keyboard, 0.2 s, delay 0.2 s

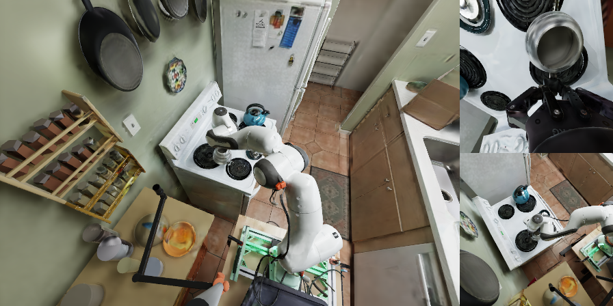R -94 932 744, -13 98 17, -80 0 -60, 25. Camera 1093, 0 82 57, 100 0 0

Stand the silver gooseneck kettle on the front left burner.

> d18 s13 q3 x25
